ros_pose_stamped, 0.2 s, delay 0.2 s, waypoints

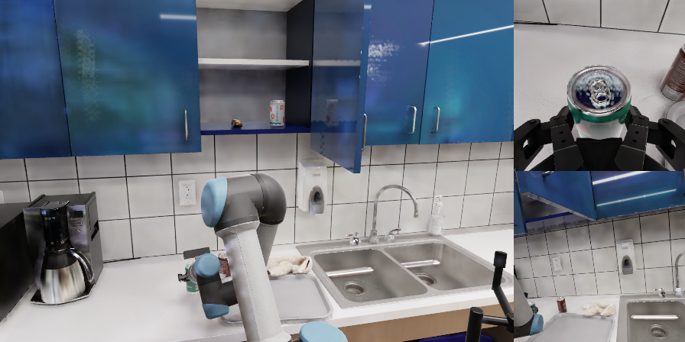R 558 296 88, 80 15 -58, 19 -98 0, 54. Camera -686 313 784, 95 -20 -22, -21 -98 0
pose: {position: {x: 0.5580, y: 0.2956, z: 0.0880}, orientation: {x: -0.884, y: -0.084, z: -0.458, w: 0.043}}
gripper: {position: 0.0542}

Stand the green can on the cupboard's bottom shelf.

pose: {position: {x: 0.5630, y: 0.2944, z: 0.0949}, orientation: {x: -0.885, y: -0.081, z: -0.457, w: 0.042}}
gripper: {position: 0.0143}
